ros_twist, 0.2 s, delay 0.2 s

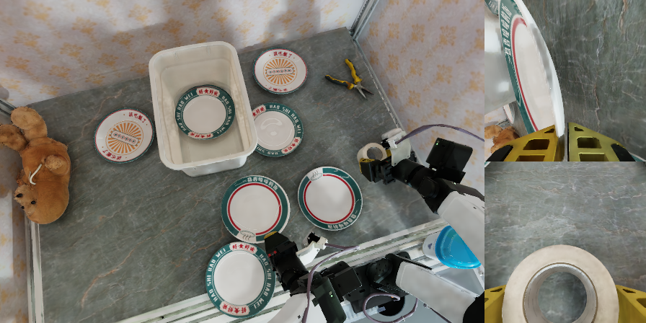R 295 -406 64, 69 14 -71, 20 -98 0, 66. L 171 -62 68, 76 15 -63, -62 -10 -77, 5. Camera 177 13 753, 29 -9 -95, -29 -96 0

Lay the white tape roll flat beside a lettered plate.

right_twist: {linear: {x: 0.000, y: 0.017, z: 0.019}, angular: {x: 0.01, y: 0.01, z: 0.00}}
right_gripper: {position: 0.025}
left_twist: {linear: {x: 0.000, y: 0.002, z: -0.003}, angular: {x: 0.00, y: 0.01, z: 0.01}}
left_gripper: {position: 0.000}
